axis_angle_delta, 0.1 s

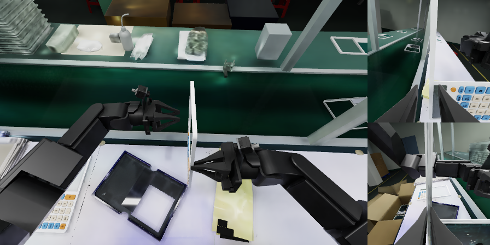R 324 -8 268, 1 100 0, 98 -1 -18, 5. L 489 43 230, 1 -100 -1, -98 -1 20, 28. Base. Camera 220 23 651, 50 -1 -86, 0 -100 1

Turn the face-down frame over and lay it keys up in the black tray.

right position: 0.0 0.0 0.0; gripper: 0.0
left position: 0.2 -0.4 0.0; rotation: 0.66 -0.75 0.07 0.5; gripper: 2.8
base: 0.0 0.0 0.0
